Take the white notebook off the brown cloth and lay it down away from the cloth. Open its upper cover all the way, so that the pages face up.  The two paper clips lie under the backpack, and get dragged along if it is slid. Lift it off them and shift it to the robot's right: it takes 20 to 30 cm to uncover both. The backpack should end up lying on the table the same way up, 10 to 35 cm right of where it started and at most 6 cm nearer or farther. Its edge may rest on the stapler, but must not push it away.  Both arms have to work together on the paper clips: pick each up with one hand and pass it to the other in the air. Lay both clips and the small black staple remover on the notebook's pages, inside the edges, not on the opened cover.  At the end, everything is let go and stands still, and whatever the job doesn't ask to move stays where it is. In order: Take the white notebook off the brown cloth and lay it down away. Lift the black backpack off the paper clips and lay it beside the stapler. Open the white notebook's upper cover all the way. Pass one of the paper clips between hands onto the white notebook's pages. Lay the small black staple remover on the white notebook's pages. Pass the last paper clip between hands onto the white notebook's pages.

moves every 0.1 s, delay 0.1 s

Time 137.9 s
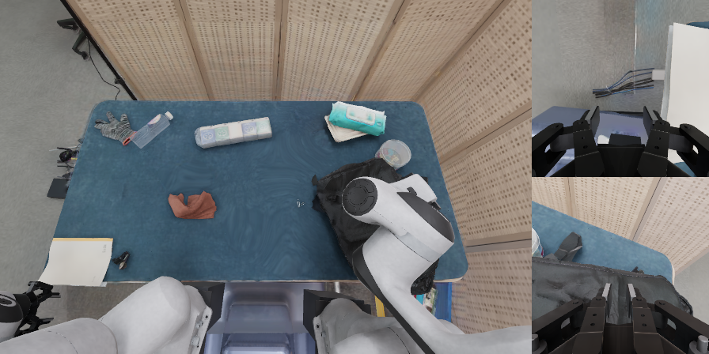C569 R599662284570571505528479406018e569553181 L342699226500600493501507600050e414549221

R499497497500501511500
R503496491500503523500
R506495485500505533500
R508489481501504539500
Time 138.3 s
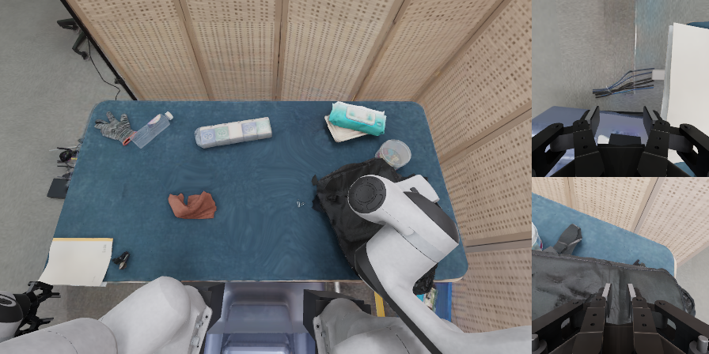C569 R599664283563578502527481406018e571554179 L342699226500600493501507600050e414549221

R509486476503503541500
R509486472505501542500
R506477473504500538506
R504467474503500533506
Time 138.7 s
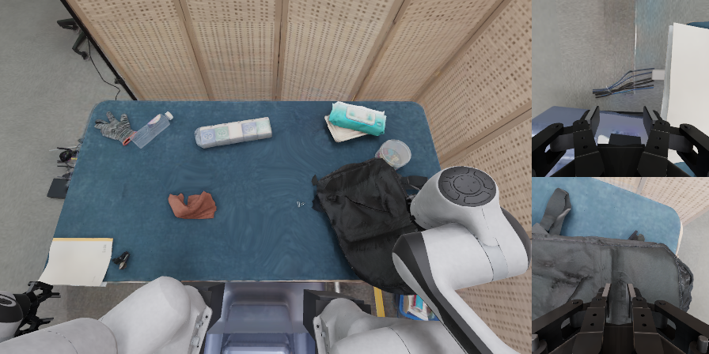C569 R603664277529596499527491404018e577563165 L342699226500600493501507600050e414549221

R494460486500491525513e520540464
R486458497499483519508e526530480
R469472513499465513511
R456487524499450509500
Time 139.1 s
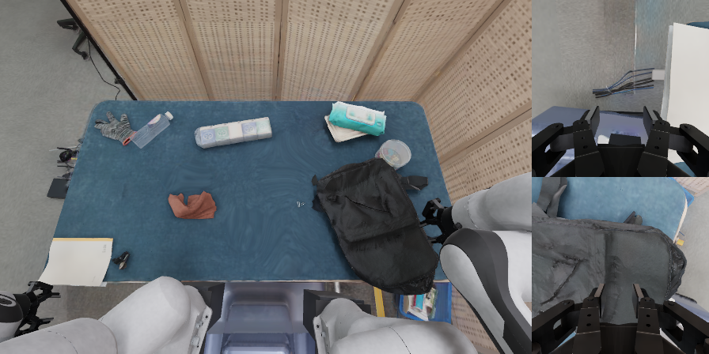C569 R603655273506600500539497408031e583572157 L342699226500600493501507600050e414549221

R446499530499440506507
R443506531498435505500
R446508531499434503507
R451509533500433502500
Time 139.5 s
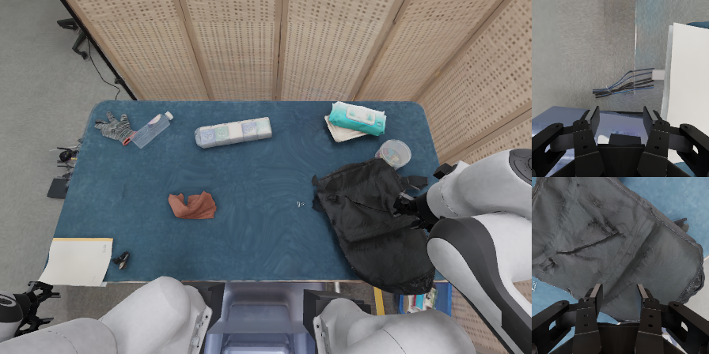C569 R588657281502600500580498440038e595574163 L342699226500600493501507600050e414549221

R454511534500434501507
R455513534500434501500
R456515533500434500500
R457517532500434500500
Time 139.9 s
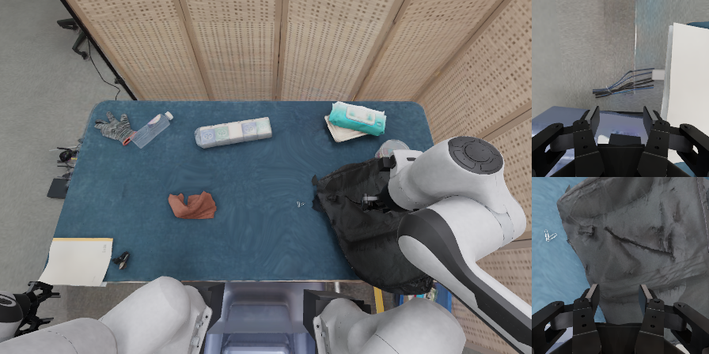C569 R572662289500600501600500503045e608574178 L342699226500600493501507600050e414549221

R456519531500434499500
R456520529500434499500
R455521529500433499500e510495572
R455521528500433499500e506497573
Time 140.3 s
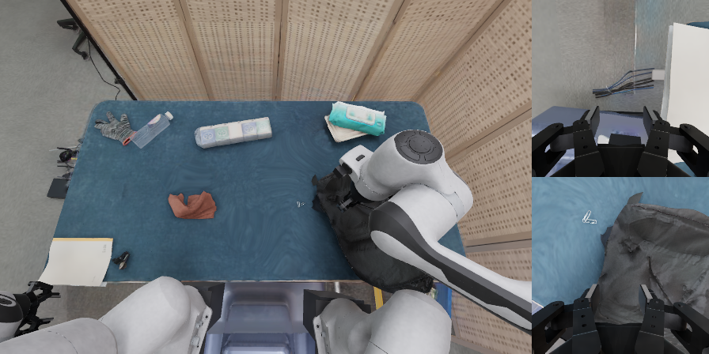C569 R558670296500600501577500564045e615572197 L342699226500600493501507600050e414549221

R458524527500435500500 L500512504
R460527526500436500500 L500524507
R467533522500442500505 L500531509
R472537519500447500505 L501536506497503500500
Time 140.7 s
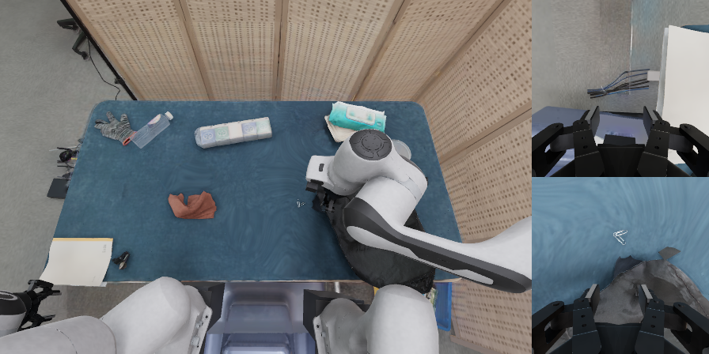C569 R544679302500600500522500598045e617572218 L342701228500600496499504600050e412549225

R479537516500455500507 L502533504495503499500
R483535514500461500500 L500527502496502499500
R488526512500469500500 L497515499
R491519511501476501500 L495506498
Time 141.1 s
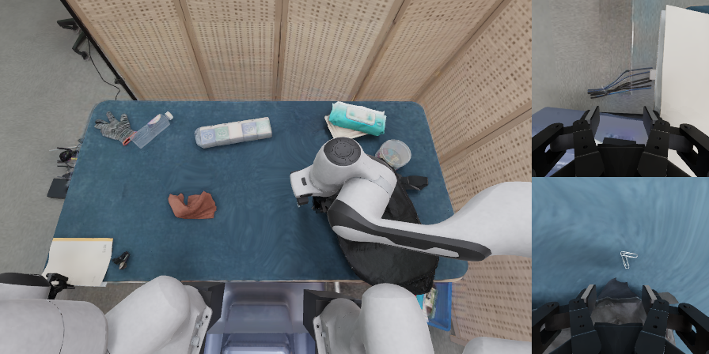C569 R537693304501600499474501597052e615575234 L343711231501600492501508600050e403554238

R495508510501485501500 L495501497
R498502509501491501500 L496500497
R499498509501494501500 L497500496
R499496508501496501500 L497500496
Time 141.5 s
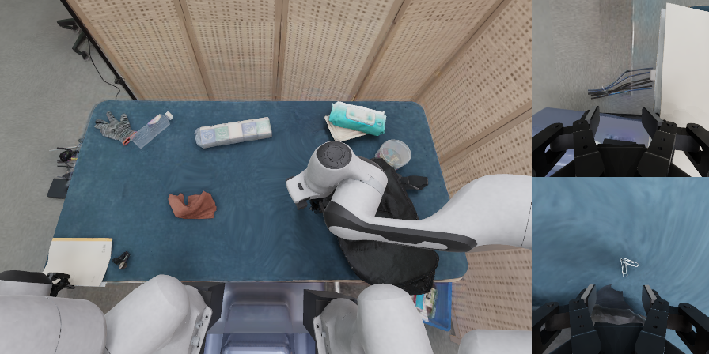C569 R536696305501600500464501593052e614576238 L343712232501600492501508600050e402555239

R499496508500496501500 L497500496
R499497507500497501500 L498500497
R499497506 L499500498
R498498503
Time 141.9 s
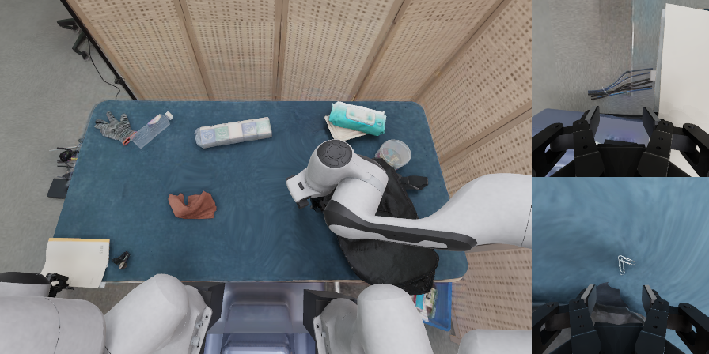C569 R536695307501600501462499592052e614576238 L342711231500600493501507600050e401555239

R498499500
R498500498
R499500498
R499500498
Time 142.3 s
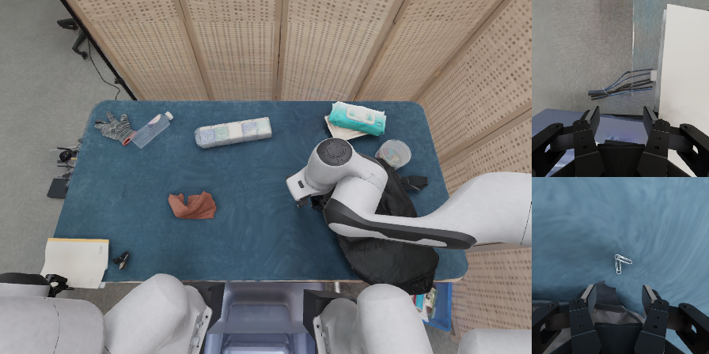C569 R536695307501600501461499592052e614576239 L342711230500600493501507600050e401555238

hold
hold
hold
hold
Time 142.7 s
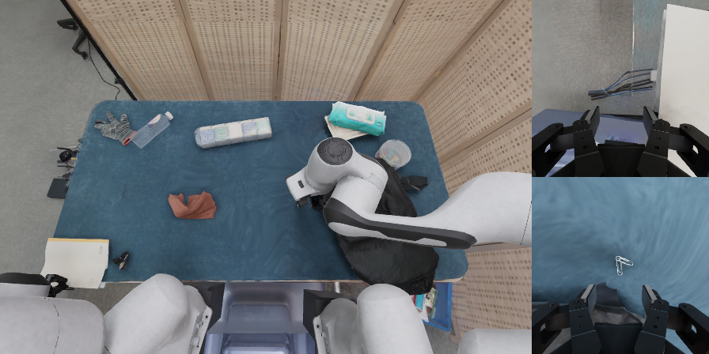C569 R535695307500600500461500592052e614576239 L342711230500600493501507600050e401555239

L501500505
L501500509
L501496512
L501492515
L501488518
L502484519
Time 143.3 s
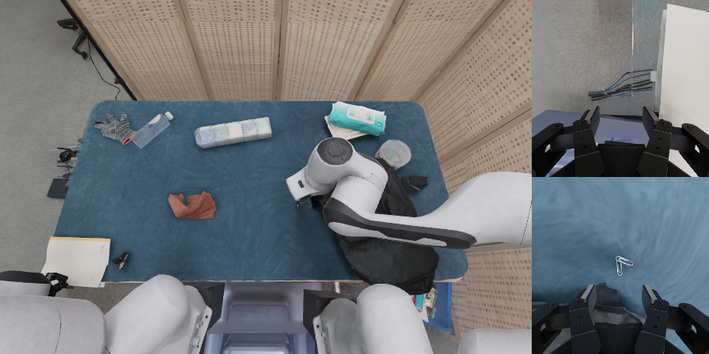C569 R535695307500600500462500592052e614576239 L341711232499600492502508600050e402554239

L503481518
L504478517502499499500
L504470519503498499500
L506463522504498498500
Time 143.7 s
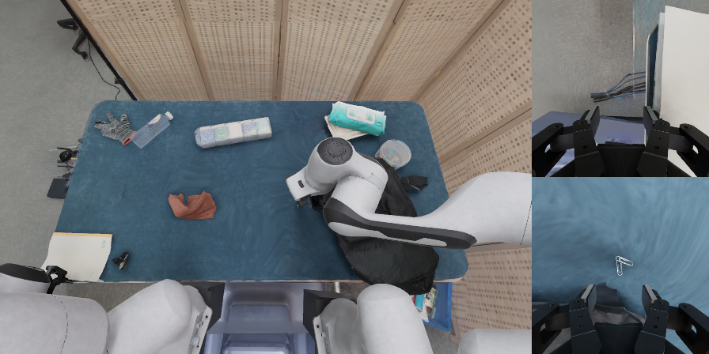C569 R535695307500600500461500592052e614576239 L341709236498599489503511599050e405554240

L507458526505497498500
L508456528506497498500
L509456529506498498500
L509457528505498498500
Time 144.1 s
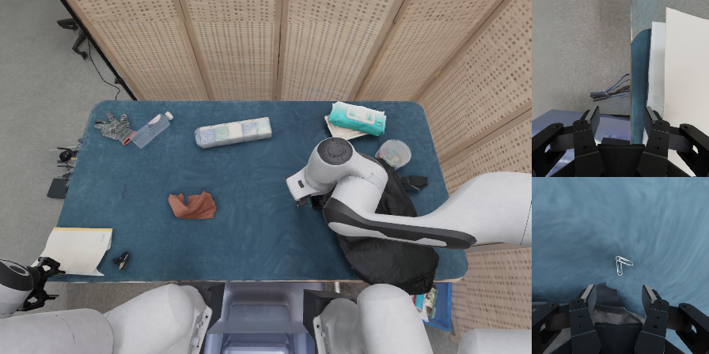C569 R535695307500600500461500592052e614576239 L340700242498599489503511599050e411550231

L509460529504498499500
L508462530503498499500
L508464533
L507465534
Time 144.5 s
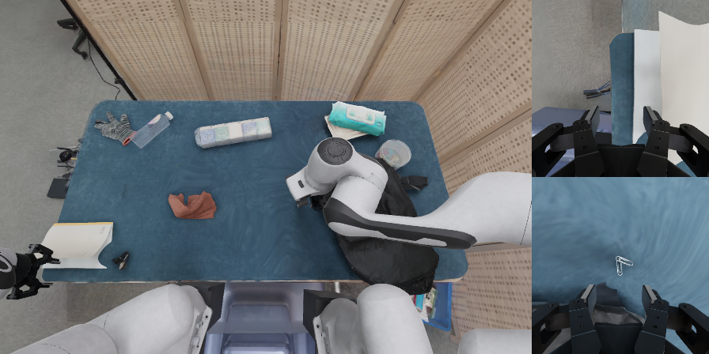C569 R535695307500600500461500592052e614576239 L341690252499600492502508600050e417548220

L506466538
L505467542
L505470546
L506474548
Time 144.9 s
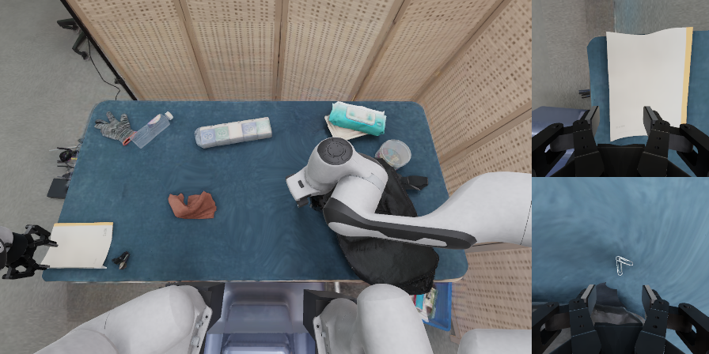C569 R535695307500600500461500592052e614576239 L341682265498600492503508600050e419548219

L506481549501497498500
L504487549500497498500
L501495548499497498500
L499502547497497499500
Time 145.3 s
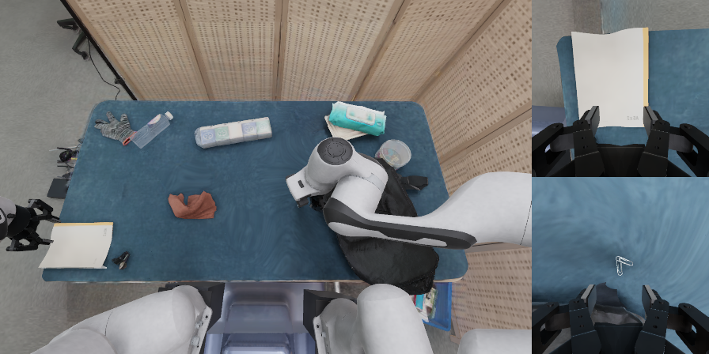C569 R535695307500600500461500592052e614576239 L343678280499600496504504600050e419548223

L497506546496497499500
L496508545496497499500
L495494535497497499500
L494478524497497499500
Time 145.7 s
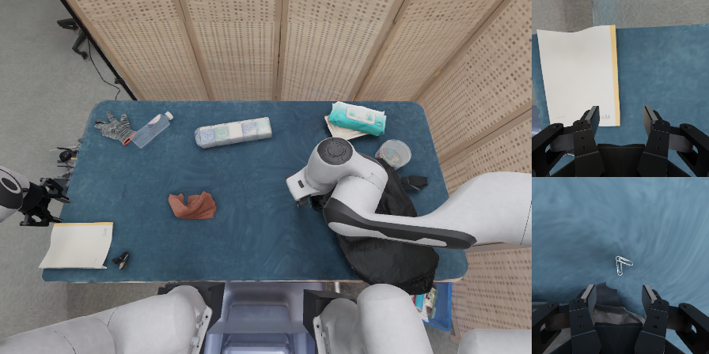C569 R535695307500600500461500592052e614576239 L344680297499600494504506600050e417549235

L495468512498496499500
L496462504500496499500
L498469498500496499500
L501476493500497499500
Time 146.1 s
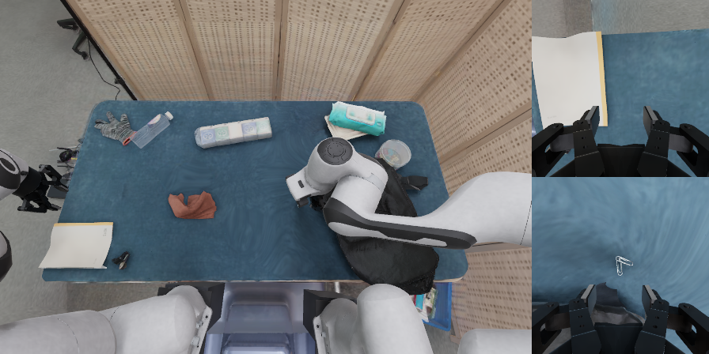C569 R535695307500600500461500592052e614576239 L342676303499600493504508600050e417550240

L504482491500497499500
L504485490500497499500
L504486490500497499500
L504486490
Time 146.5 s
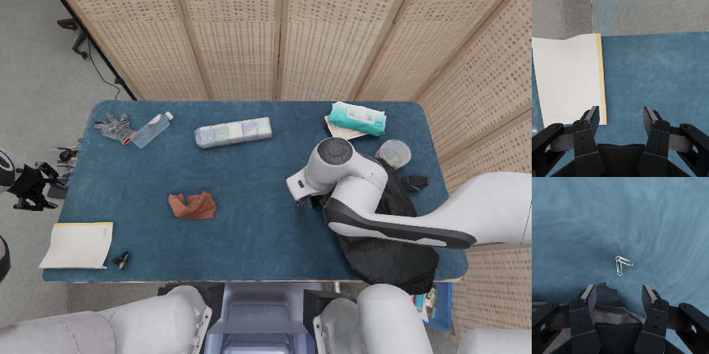C569 R535695307500600500461500592052e614576239 L342674303499600493503507600050e417550238

L503487491
L501489492
L500493494
L500499495
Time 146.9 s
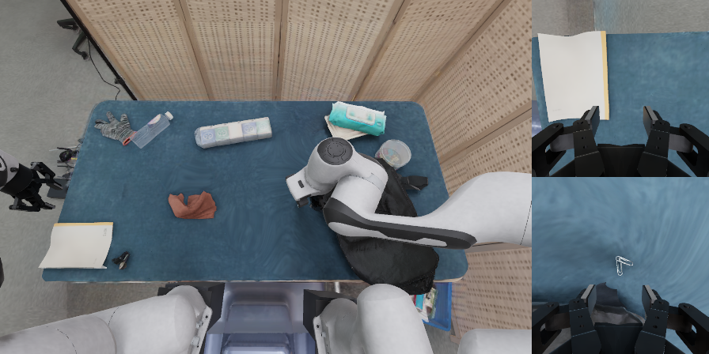C569 R535695307500600500461500592052e614576239 L343670302500600493501507600050e418549235

L501503497
L501505499
L500504501
L498502502
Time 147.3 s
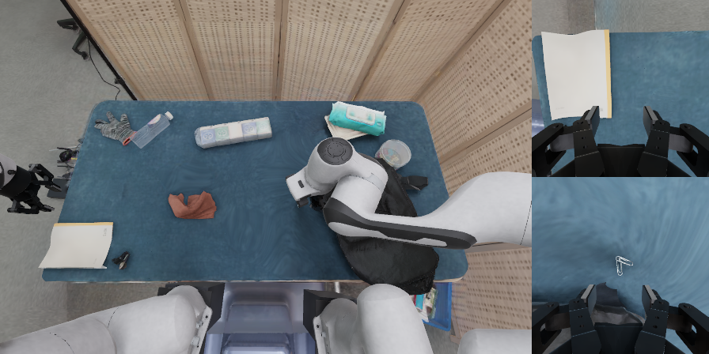C569 R535695307500600500461500592052e614576239 L344670300501600493501507600050e418549233

L497501503
L497501503
L497501503
L498501503
L498501502
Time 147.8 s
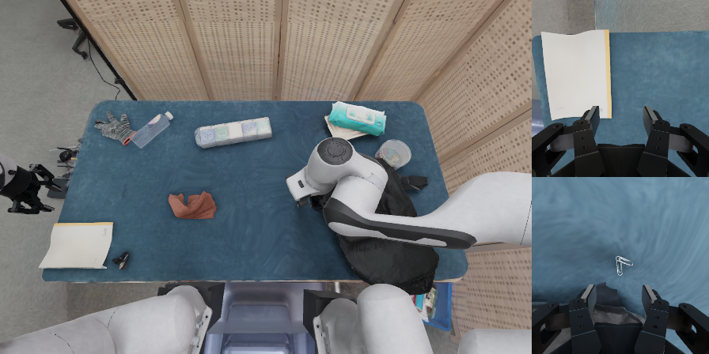C569 R535695307500600500461500592052e614576239 L343670300501600493501507600050e418549234

L499502502
L499502502
L499502501
L499502501
L499502501
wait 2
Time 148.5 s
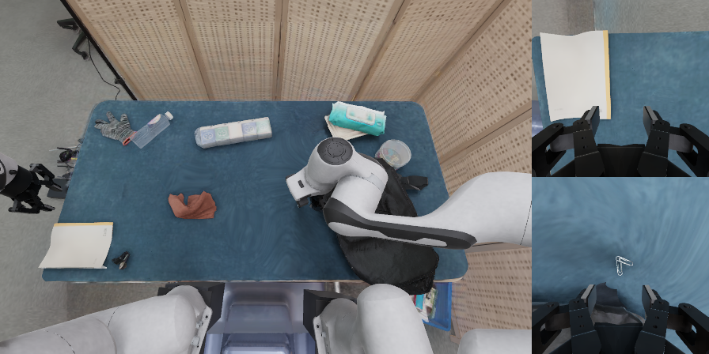C569 R535695307500600500461500592052e614576239 L343671300500600493501507600050e418549234

hold
L499498501
L499498501
hold
hold
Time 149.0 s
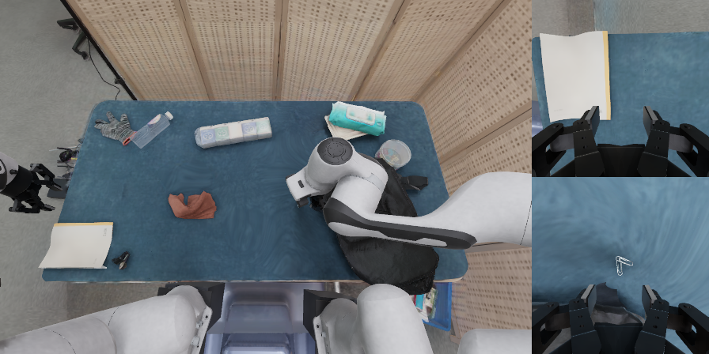C569 R535695307500600500461500592052e614576239 L343671301500600493501507600050e418549235

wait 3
L499515500502500500500
L497530500503499500500
L497533500504499500500
L497543499505500499500
L496548498506501499500
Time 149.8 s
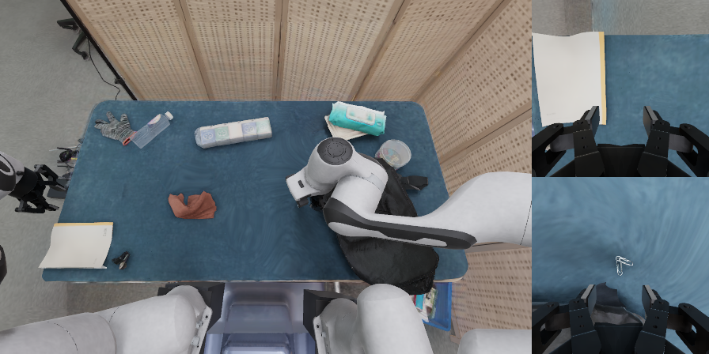C569 R535695307500600500461500592052e614576239 L342676302499600495500505600050e417550239

L496540497506501499500
L495542495506501499500
L495543497507500500500
L496536498506501500500
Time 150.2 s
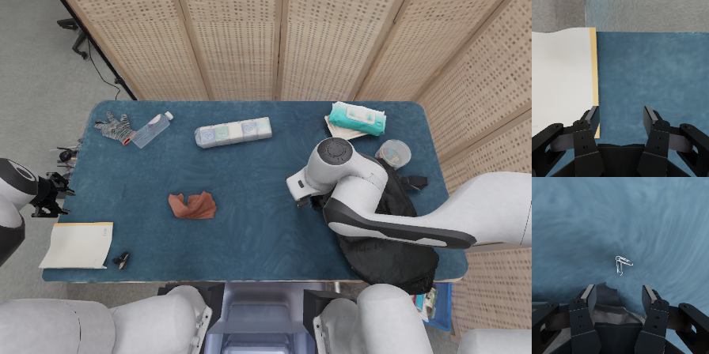C569 R535695307500600500461500592052e614576239 L341688302500600499499501600050e415553248

L496536497505501500500
L496533497505501500500
L496529498505501500500
L495523498504500501500
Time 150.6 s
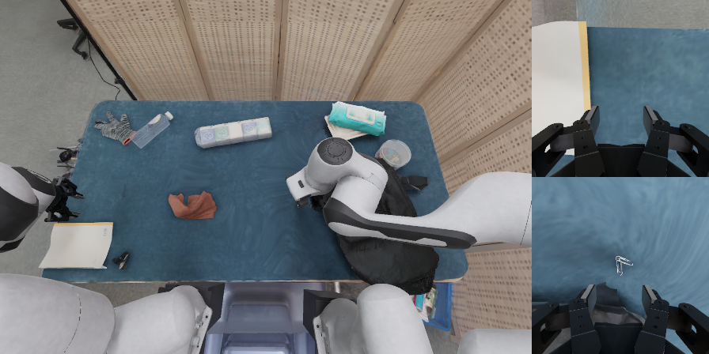C569 R535695307500600500461500592052e614576239 L341700302501600504499496600050e411557256

L495519497503500501500
L495515498503501501500
L495512499503501501500
L495510499
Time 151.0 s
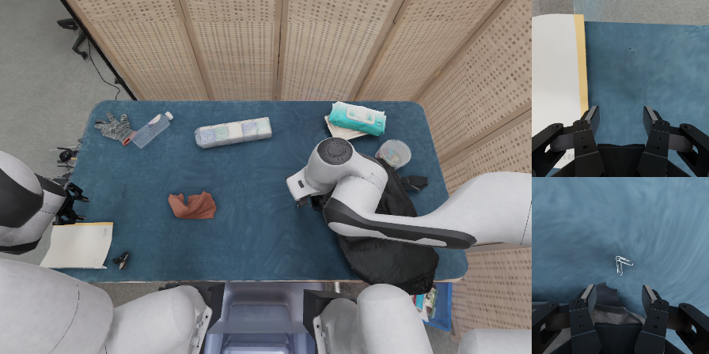C569 R535695307500600500461500592052e614576239 L341705301501600505498495600050e409560259

L495508499
L495508499
L495508499
L494508499
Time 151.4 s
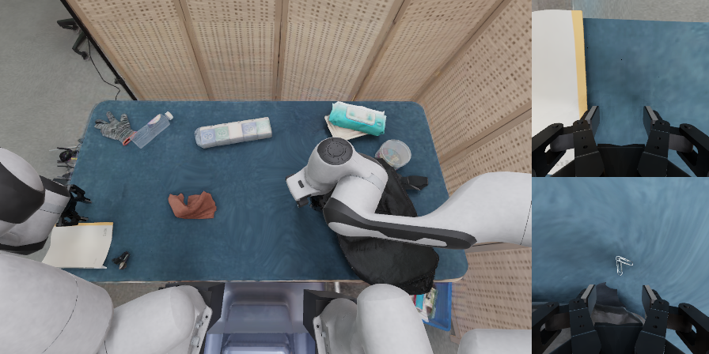C569 R535695307500600500461500592052e614576239 L341708301501600505498495600050e408561261

L494506499
L494503499
L494501500
L495500500
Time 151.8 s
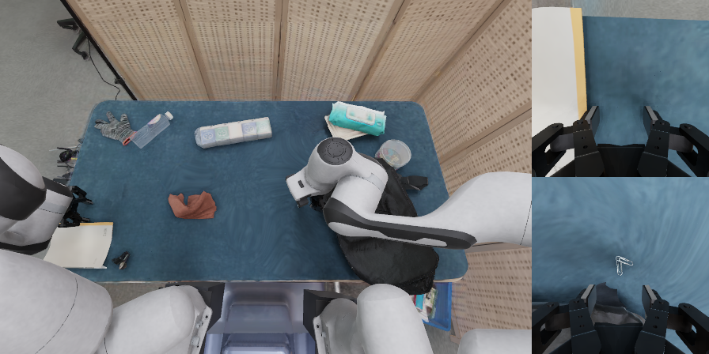C569 R535695307500600500461500592052e614576239 L341710301501600505498495600050e407562262

L495499500
L495499500
L496499500
L497500500
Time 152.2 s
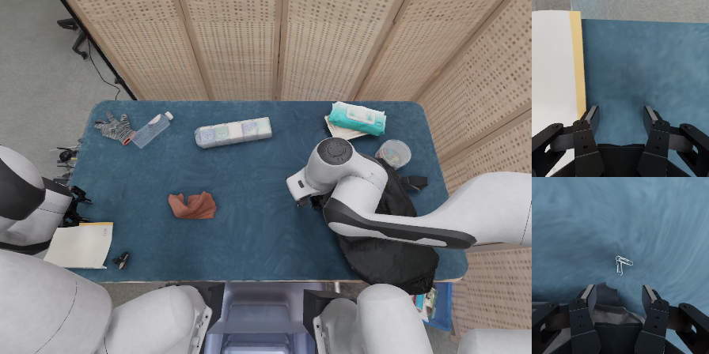C569 R536695307500600500461500592052e614576239 L340710301500600506499494600050e406562262

hold
hold
hold
hold
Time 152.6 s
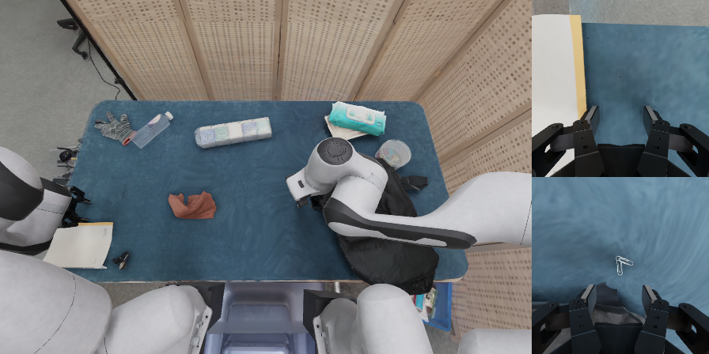C569 R536695307500600500461500592052e614576239 L340710301500600507499493600050e406562262

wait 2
L500500495
L500500491
L501500485
L503500479
L505499474
L508498472500501500500
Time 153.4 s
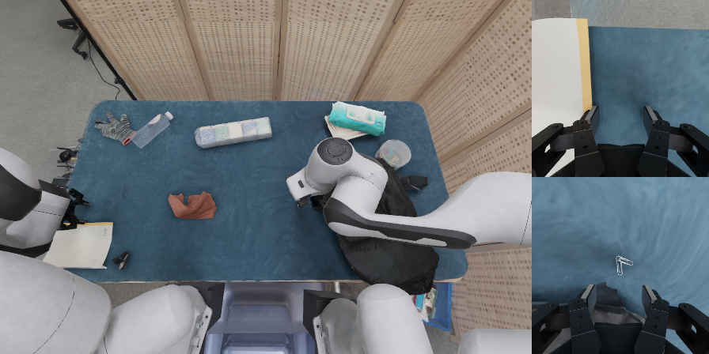C569 R536695307500600500461500592052e614576239 L339711298500600507499493600050e405562261

L510497471
L511496468
L513496467500501499500
L514495467
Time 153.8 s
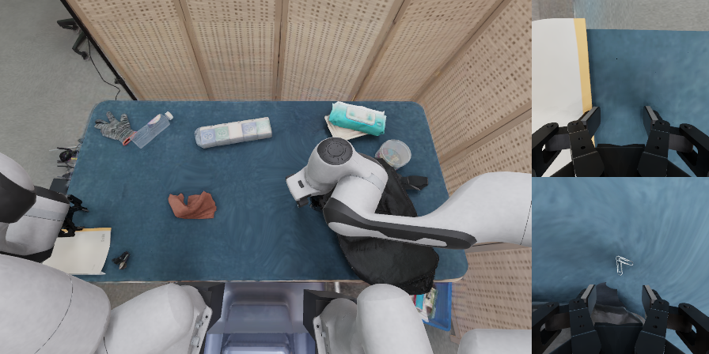C569 R535695307500600500461500592052e614576239 L338711293499600507500493600050e405562260

L514495474
L513495480
L513486488
L512478494
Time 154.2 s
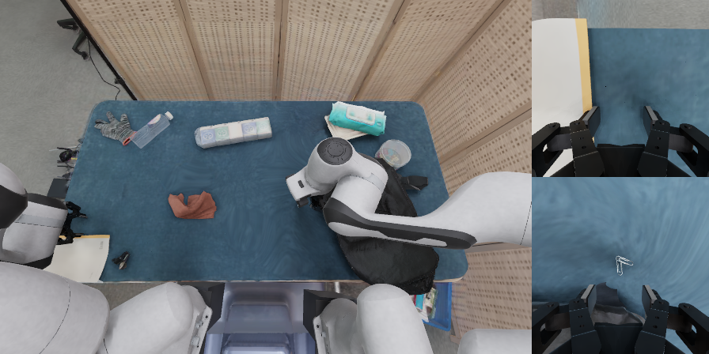C569 R535695307500600500461500592052e614576239 L338711288499600507501493600050e405560257

L512465487
L513454480
L516459467499500497500
L519468456499499497500
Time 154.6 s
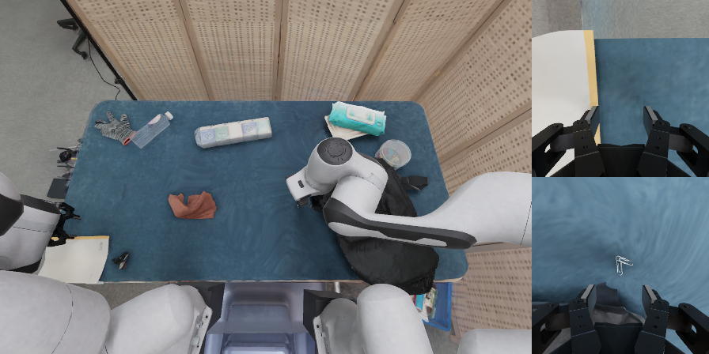C569 R535695307500600500461500592052e614576239 L336703284497600505502495600050e407557252

L522480452499499496500
L523490449498499496500
L523494450497499496500
L521496450497499497500
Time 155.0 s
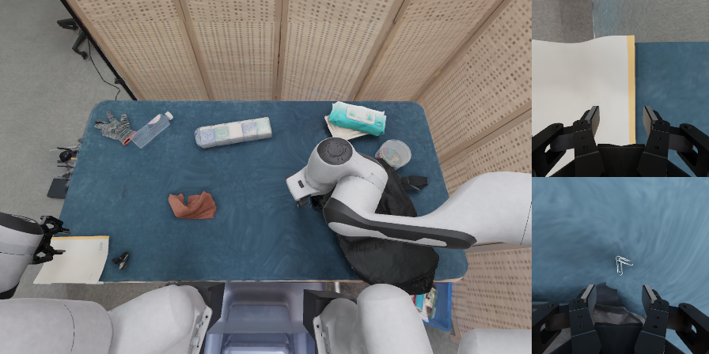C569 R535695307500600500461500592052e614576239 L336699271498600503502497600050e410553243

L518495464499499497500
L517495464499499497500
L517495462
L517495456498500498500
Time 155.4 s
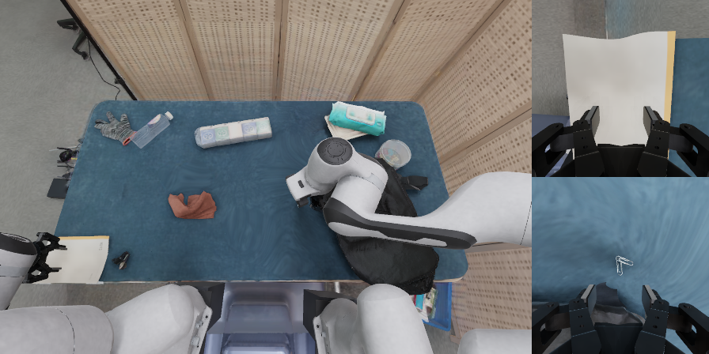C569 R535695307500600500461500592052e614576239 L337700258499600499502501600050e410551237

L517495466
L517495465
L517496465500499498500
L517497461
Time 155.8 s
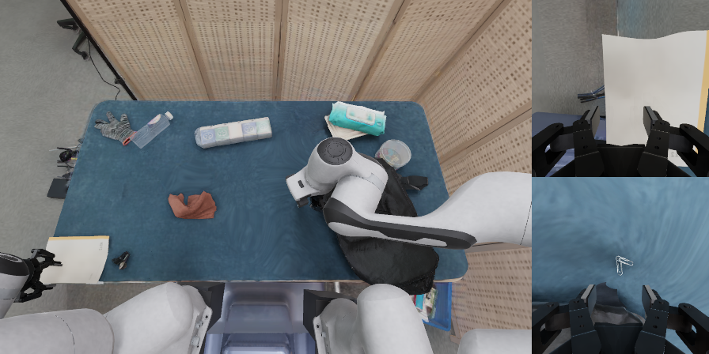C569 R535695307500600500461500592052e614576239 L337699247499600496502504600050e410550233

L517497468
L517497473500499499500
L517497479
L516497482
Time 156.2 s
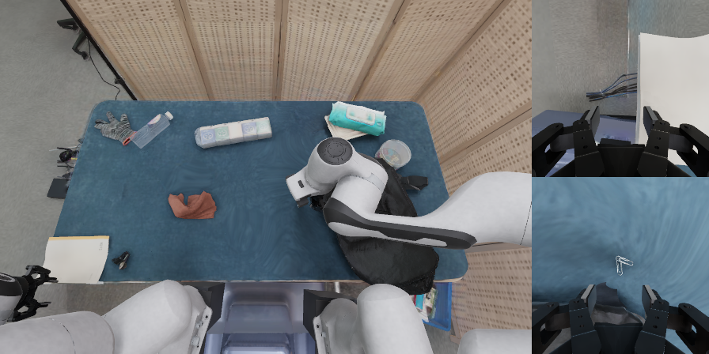C569 R535695307500600500461500592052e614576239 L337699236499600493501507600050e411550229

L516497485
L515498487501500499500
L515498492
L515498494
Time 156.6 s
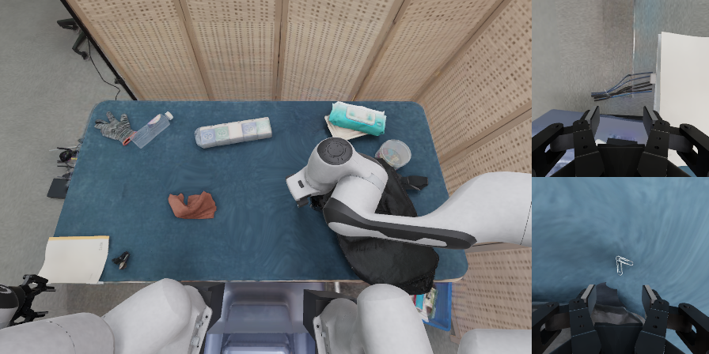C569 R535695307500600500461500592052e614576239 L337699230499600492501508600050e411549226

L515498495
L516498494
L516498493
L516498494
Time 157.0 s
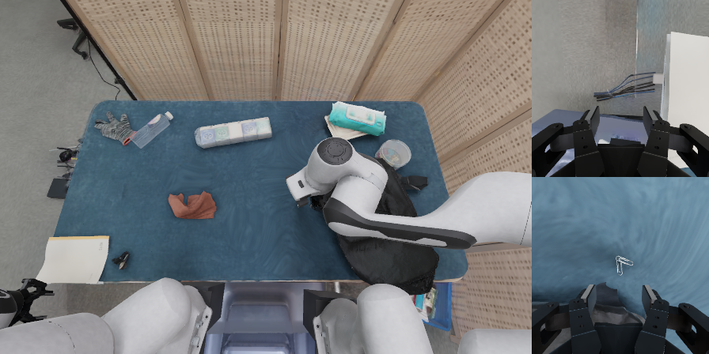C569 R535695307500600500461500592052e614576239 L337699227499600491500509600050e411549225

L515498498
L515498501
L515498503
L515499503
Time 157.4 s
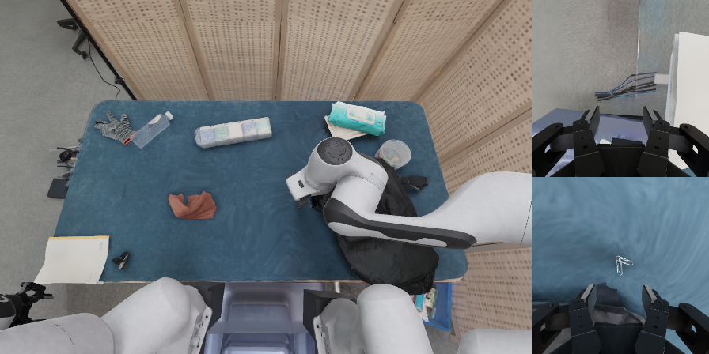C569 R535695307500600500461500592052e614576239 L337699225499600491500509600050e411549224

L515499503
L513498504
L509497504
L504497504
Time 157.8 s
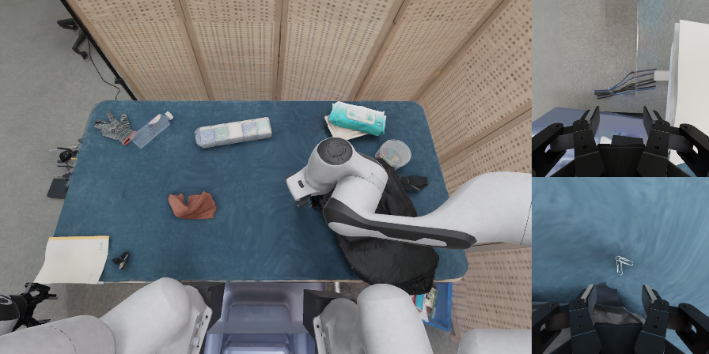C569 R535695307500600500461500592052e614576239 L340699225500600492502508600050e413549222

L500498502
hold
L498501498
L499502498
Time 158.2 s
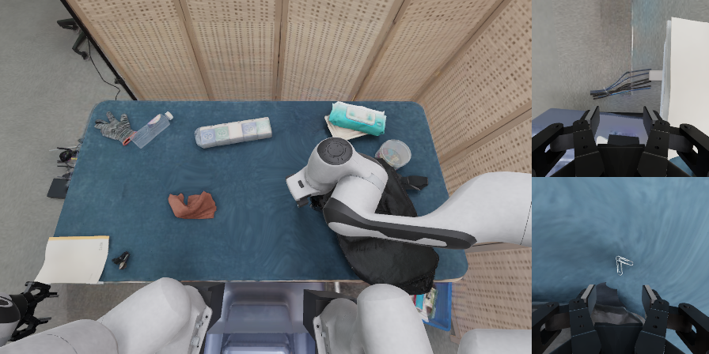C569 R535695307500600500461500592052e614576239 L341698227499600495502505600050e415548219

L499502498
L499502498
L499502498
L499502498
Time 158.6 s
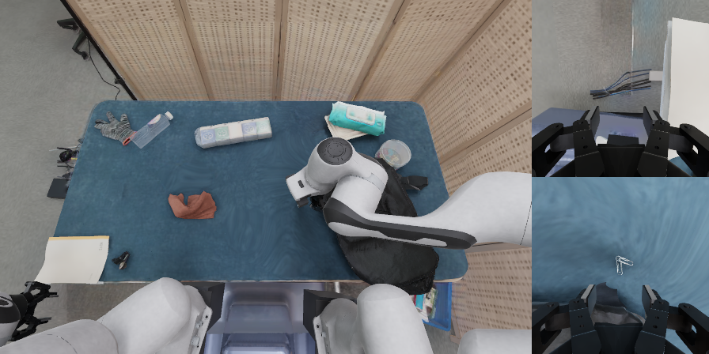C569 R535695307500600500461500592052e614576239 L341698227500600495501505600050e415548220

L499502498
L498502498
L498502498
L498501498
L497501499
L497500500
L498500501
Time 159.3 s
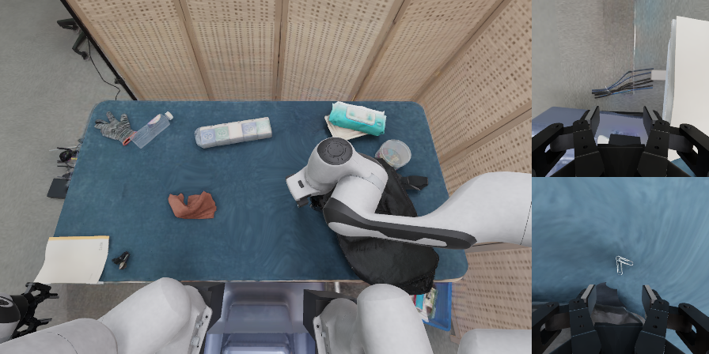C569 R535695307500600500461500592052e614576239 L341699226500600494501506600050e414549220

hold
hold
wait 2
L500508505
L499517509500498500500
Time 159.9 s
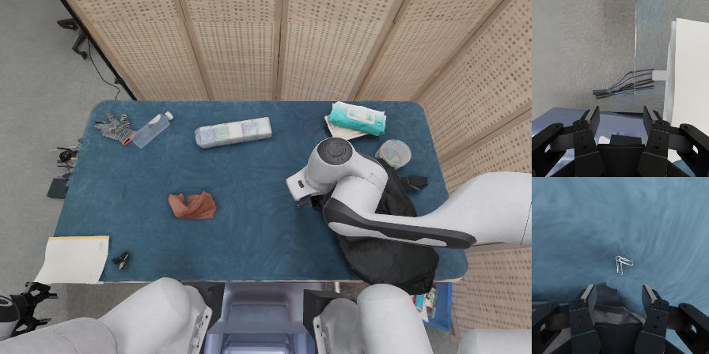C569 R535695307500600500461500592052e614576239 L341699226500600493501507600050e413549222

L498517508
L496521507
L494522504
L493520503498501502500
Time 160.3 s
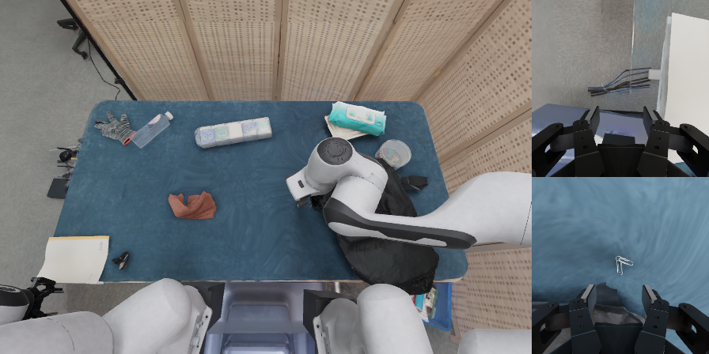C569 R535695307500600500461500592052e614576239 L342703230502600494498506600050e410550228

L494515499
L494512497
L494509496
L494508497
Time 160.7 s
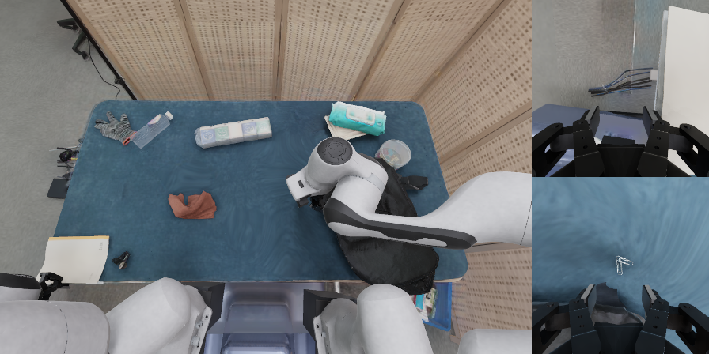C569 R535695307500600500461500592052e614576239 L341708232502600492498508600050e405553237

L494505497
L494505497
L494506498
L494507498
